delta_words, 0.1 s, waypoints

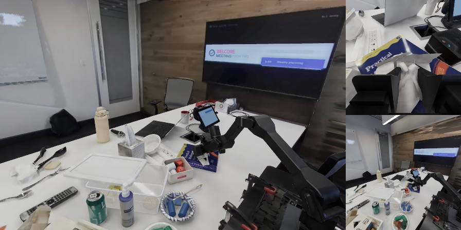R 195 566 926, -36 61 70, 89 0 46, 18. Camera 642, 1 34 94, 100 -3 0

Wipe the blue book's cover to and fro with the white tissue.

R left 13 down 1 near 25 tipnear 1 close 18
